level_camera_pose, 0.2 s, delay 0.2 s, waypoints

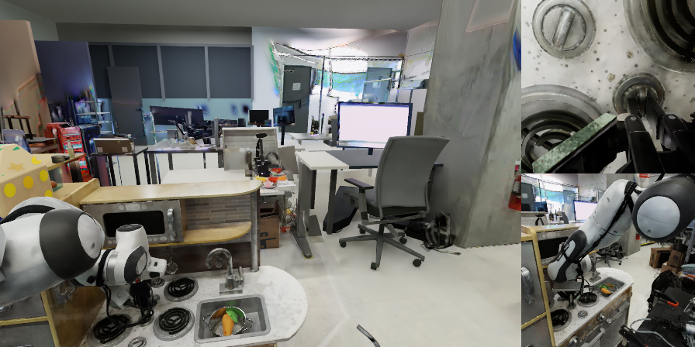R -399 718 732, -1 100 4, -81 -3 58, 10. Camera 744, 0 28 96, 100 0 0
R400680433499600504419497558010

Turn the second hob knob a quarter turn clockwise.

R400680432500600500447500585000
